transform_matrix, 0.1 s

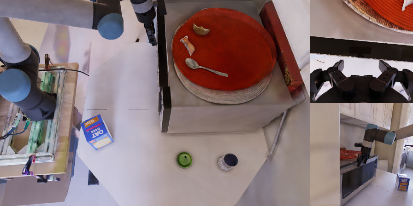R 563 185 282, 23 -1 -97, 3 -100 2, 84. Camera 515 -454 925, 4 44 -90, 100 -8 1
matrix: 0.972 0.028 0.233 0.563 0.032 -0.999 -0.015 0.185 0.233 0.022 -0.972 0.282; gripper: 0.084

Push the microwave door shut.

matrix: 0.970 0.030 0.240 0.569 0.034 -0.999 -0.013 0.184 0.240 0.020 -0.971 0.285
